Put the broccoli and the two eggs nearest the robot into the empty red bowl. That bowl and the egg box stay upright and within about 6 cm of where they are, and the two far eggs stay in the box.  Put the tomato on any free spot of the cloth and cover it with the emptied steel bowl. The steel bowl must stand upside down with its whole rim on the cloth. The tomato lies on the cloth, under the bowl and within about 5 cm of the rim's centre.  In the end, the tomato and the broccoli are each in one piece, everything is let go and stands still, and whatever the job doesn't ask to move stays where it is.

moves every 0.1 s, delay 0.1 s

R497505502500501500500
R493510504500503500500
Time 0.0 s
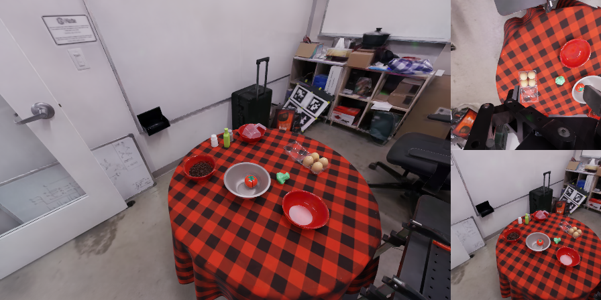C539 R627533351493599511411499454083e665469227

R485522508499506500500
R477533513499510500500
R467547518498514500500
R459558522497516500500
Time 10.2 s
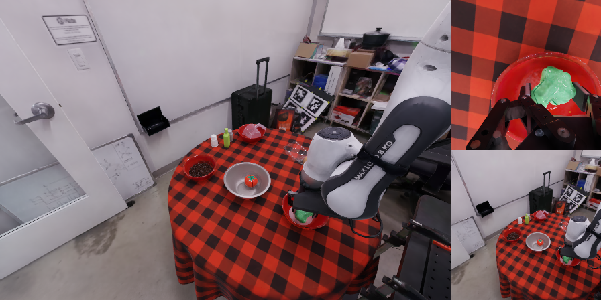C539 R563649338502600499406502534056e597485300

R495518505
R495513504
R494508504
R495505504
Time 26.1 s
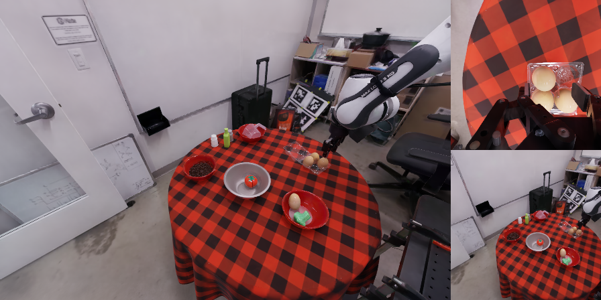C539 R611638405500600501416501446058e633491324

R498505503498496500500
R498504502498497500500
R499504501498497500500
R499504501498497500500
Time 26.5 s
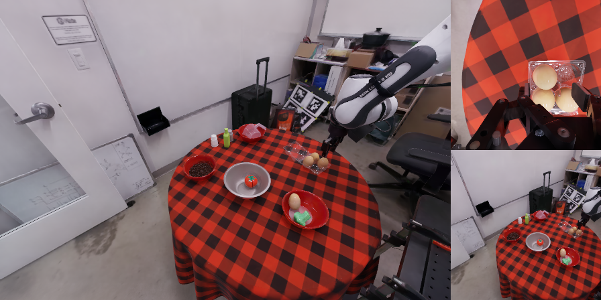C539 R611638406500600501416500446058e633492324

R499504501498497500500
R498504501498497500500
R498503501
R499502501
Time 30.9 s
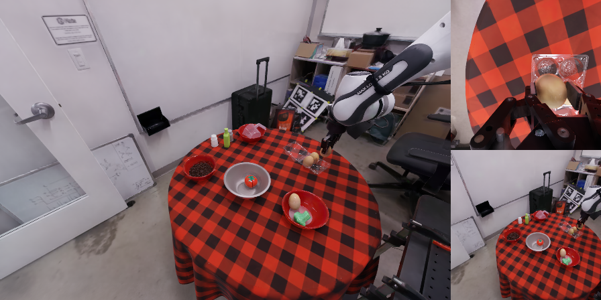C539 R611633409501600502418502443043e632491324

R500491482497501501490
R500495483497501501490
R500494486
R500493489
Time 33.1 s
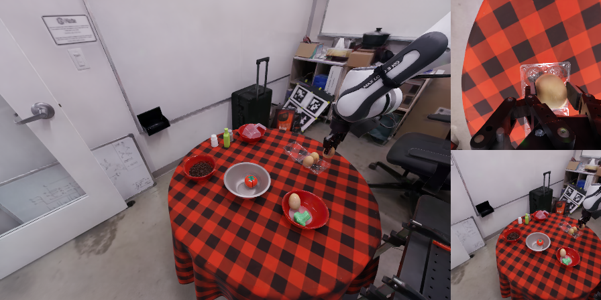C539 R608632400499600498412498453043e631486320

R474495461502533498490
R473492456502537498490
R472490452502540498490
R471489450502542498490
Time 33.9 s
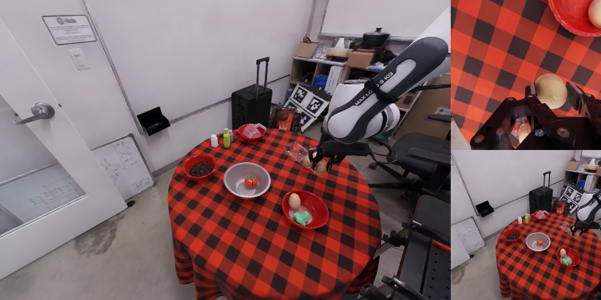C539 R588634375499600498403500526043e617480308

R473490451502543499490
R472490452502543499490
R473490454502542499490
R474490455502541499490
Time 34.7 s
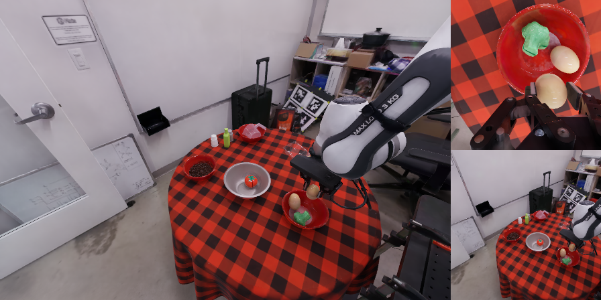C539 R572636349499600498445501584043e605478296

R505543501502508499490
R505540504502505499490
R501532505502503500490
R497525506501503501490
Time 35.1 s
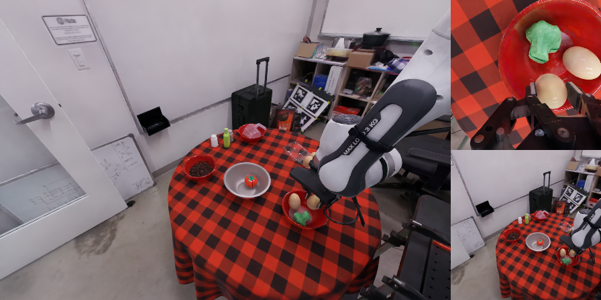C539 R575647347501600499450501586043e600484301

R496517506
R496511506
R496506506
R496503505
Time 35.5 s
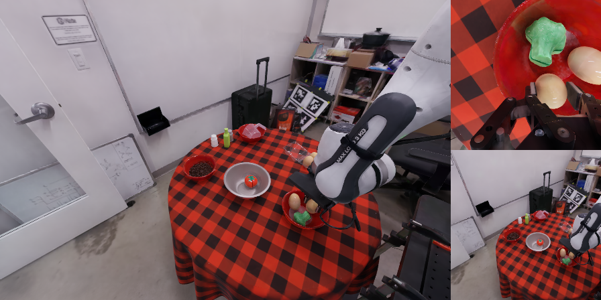C539 R575651347501600498451502587043e598487304

R496502505502500501515
R496502505502500501515
R497502504501500501515
R498502502501500500509
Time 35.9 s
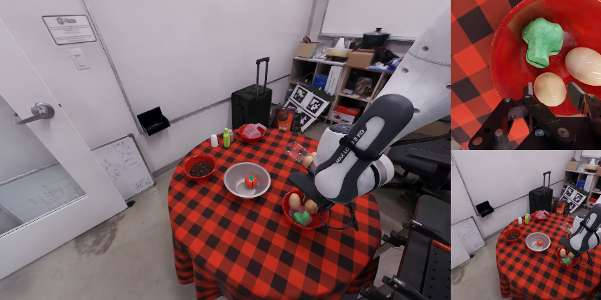C539 R574651348500600500451500587057e598488304

R500502501
hold
hold
hold
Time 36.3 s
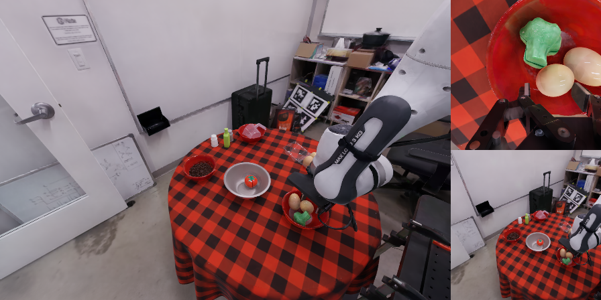C539 R574652348500600500451500587058e598488305

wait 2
R500492500
R500485500
R500468500
R500452499
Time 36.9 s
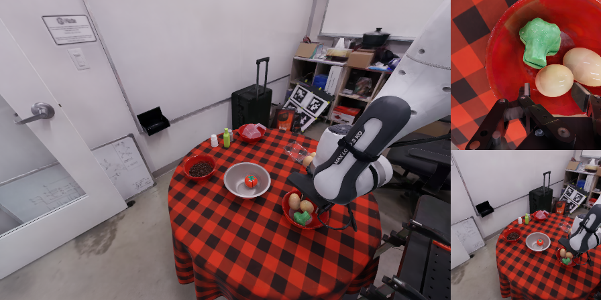C539 R573651349500600501450499587058e598487303

R486439507499498500516
R473432513498495500516
R454447525498491500514
R441465537498488499505
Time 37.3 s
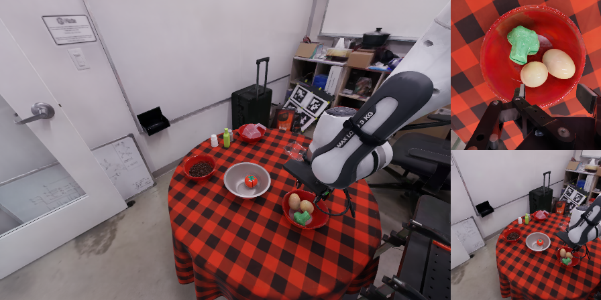C539 R565636355498600502446498584074e599482297

R434484546498486498500
R432498553499485497500
R432509557499485496500
R431516558499484496500
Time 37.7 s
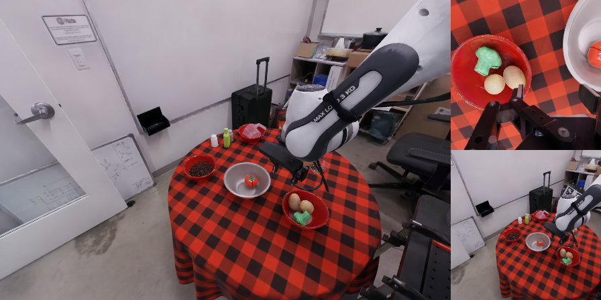C539 R544629367496600501436497577074e596485298

R438520553499486496500
R445522549499488496500
R460520539499491497500
R472517532499493497500
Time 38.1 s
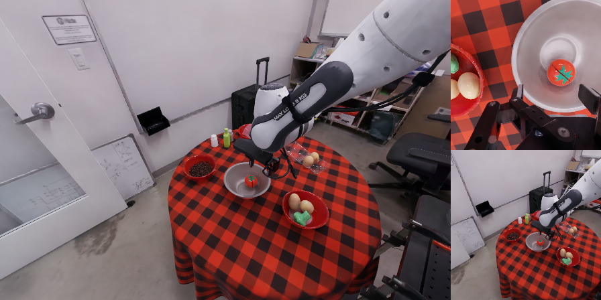C539 R527632377497600501429498570074e588496303

R485511524499495497500
R493506517499496497500
R499502512499497497500
R503500508499497497500
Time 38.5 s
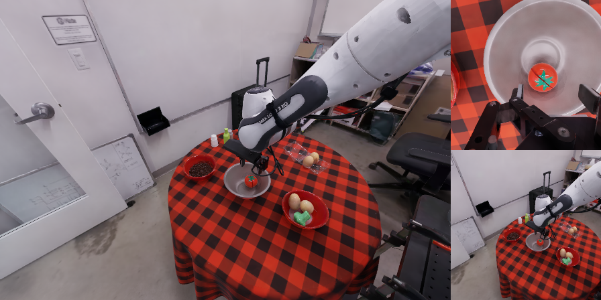C539 R520636383498600500427498568074e585505306

R505499505499498497500
R506499504499498497500
R507500503499498497500
R506500503
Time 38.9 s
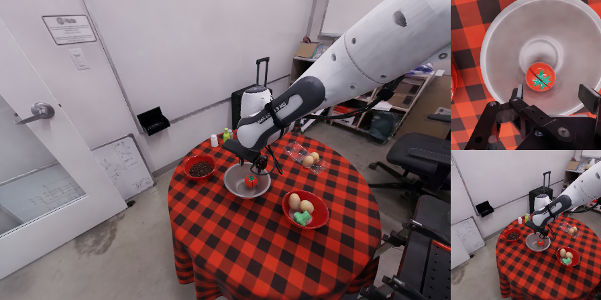C539 R520636384499600500426499567074e585506307

R504500502
hold
hold
hold
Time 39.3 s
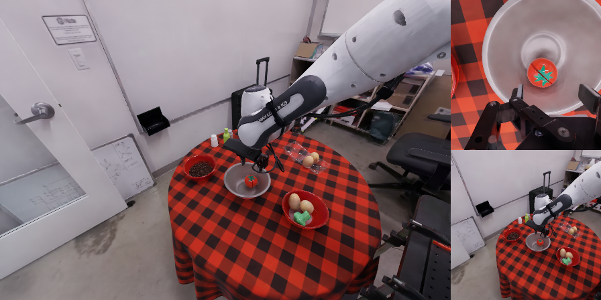C539 R521636385500600500425500566074e585507308

hold
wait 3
R500507500
R500514500
R500526500
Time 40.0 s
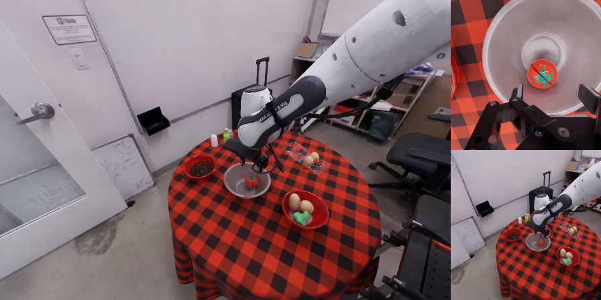C539 R521637384501600499425501566074e585508308

R499536501
R498539503
R496540504
R495533505502501503500
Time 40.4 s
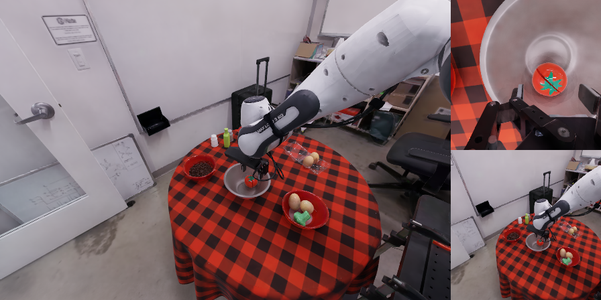C539 R522647383502600498425503566074e583513310

R495525506502501503500
R495519505501501503500
R495515505501501503500
R494511505501501503500
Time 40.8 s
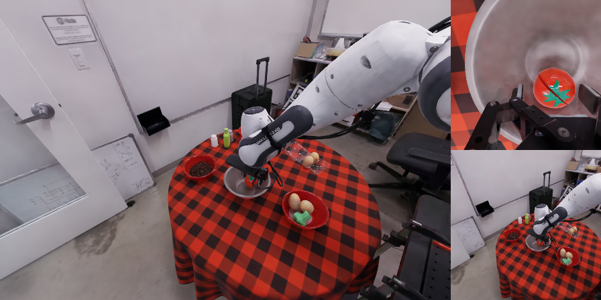C539 R523654383502600499424502565074e582518311

R494509504501501503500
R495506504501501503500
R495504503501501503500
R495502503501501503500
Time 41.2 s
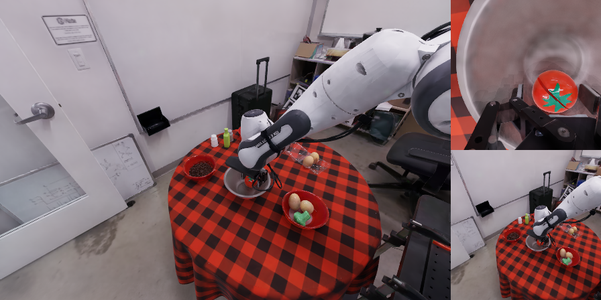C539 R522656383502600499424502565074e582520311

R496501503501501503500
R496500503501501503460
R497500502501501502460
R498500501500501501460
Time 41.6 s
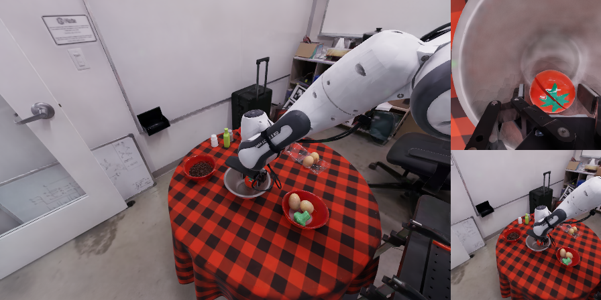C539 R521656384501600500425500566062e582520312

R499500499500501501460
R500496496500501501460
R500491493500500500460
R501484490500500500460
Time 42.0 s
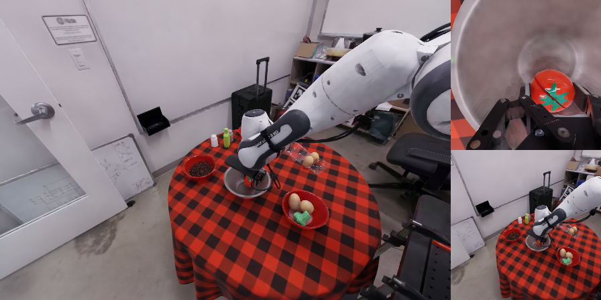C539 R521656385499600500425499567056e582520312

R502477487
R503463487
R505451488
R506436489
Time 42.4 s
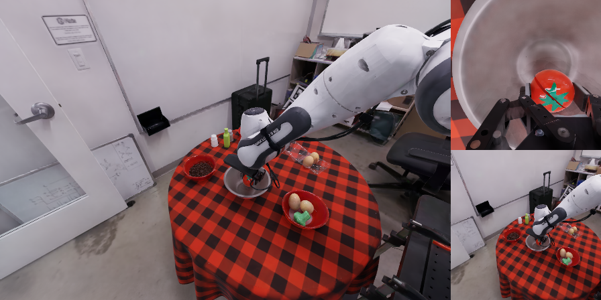C539 R519651384498600501425498566056e582516310

R510426489
R513440488498500497490
R515459487498500496490
R516478487498500496490
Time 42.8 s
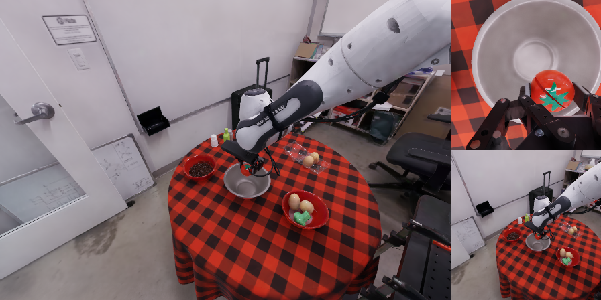C539 R517635384496600501426496567056e585507308

R515491488499499495490
R514496490499499496490
R512495491499499496490
R510492493500499497490
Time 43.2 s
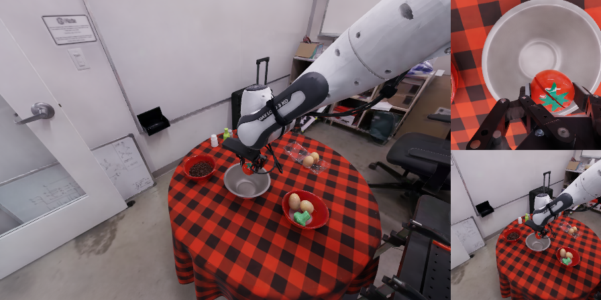C539 R519635383497600500425498567056e585504307

R507491496
R504492498
R503496499
hold
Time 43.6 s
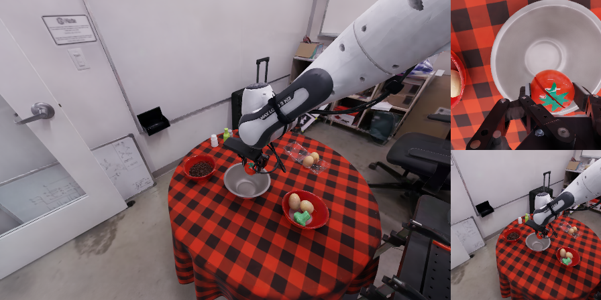C539 R521632381499600500425500566056e586502305

R500502501
R499503502
R498503502
R498503502
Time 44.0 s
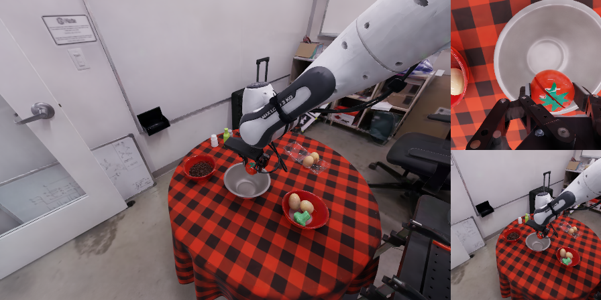C539 R522632381500600500425500566056e586501305

R498502502
R498502502
R498502502
R498502502
R495502498500499500490
R492502493500496500490
R485502482500490500490
R479502471500485500490
R471502457500477500490
R466501447500472501490
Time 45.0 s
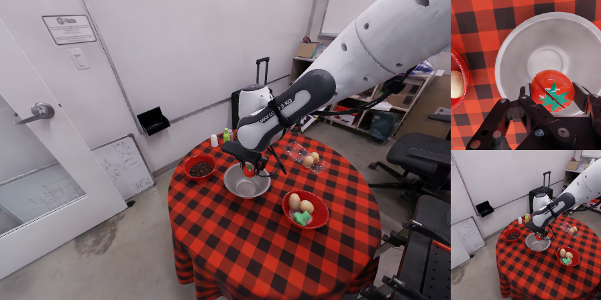C539 R517633374501600500418501557056e584501303

R461499435500466501490
R458496427500461501490
R459494426500460501490
R462493428500461501490
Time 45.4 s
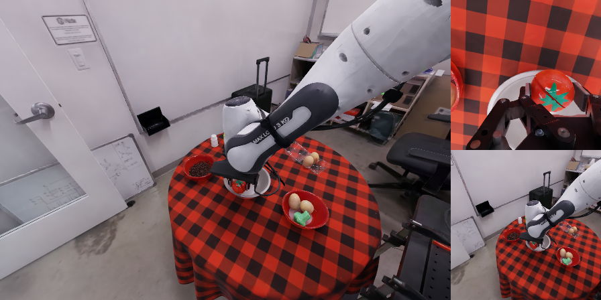C539 R505634357501600500405501531056e581501298

R472508442500467501490
R480523456500473501490
R493538477500482501490
R499550492500489501490
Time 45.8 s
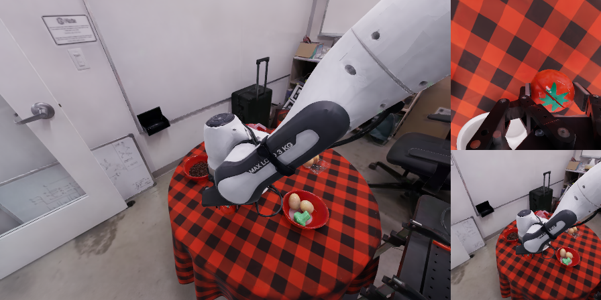C539 R495638337501600500400501499056e578502293

R502549502500493502490
R501542504500495502490
R498531505500496502490
R495523505500497502490
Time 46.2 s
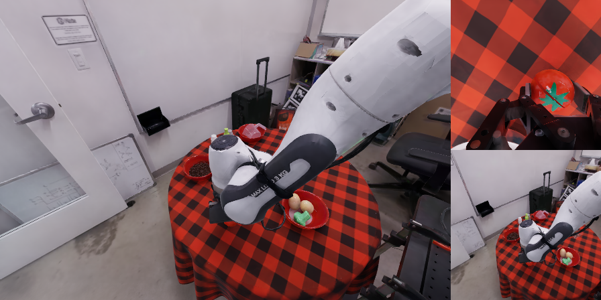C539 R498651336502600500400502495056e575508294

R494514504500497502490
R494510504500498502490
R494506504
R494503504
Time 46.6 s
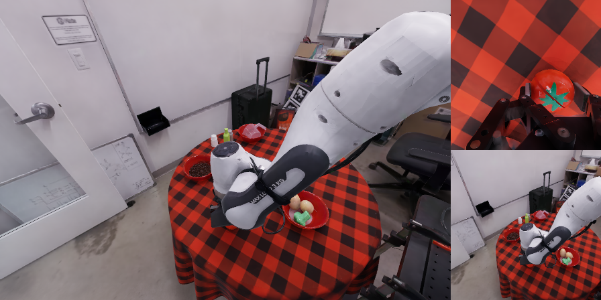C539 R498655336502600500400502495056e574511295

R494503504500498502518
R495503503500498502518
R495504503500498502518
R496503502499498501512
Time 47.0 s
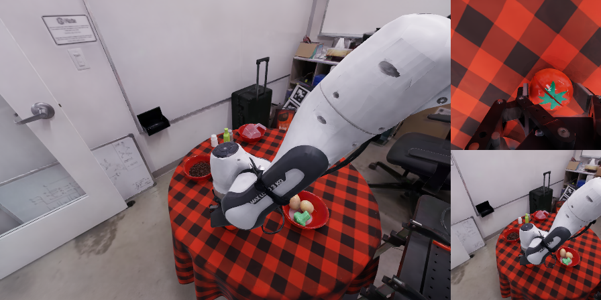C539 R498655337501600500400501494070e574512295

R497503502
R497502502
R497502501
R498502500
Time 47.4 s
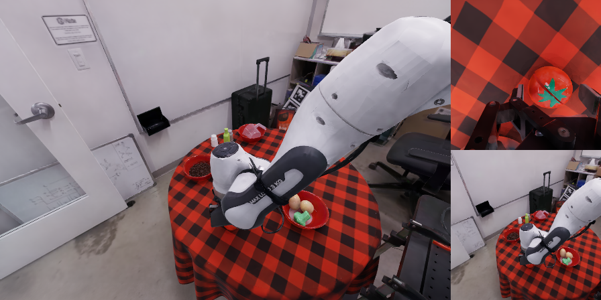C539 R497655337501600500400501493074e574512295

R498501499
hold
hold
hold
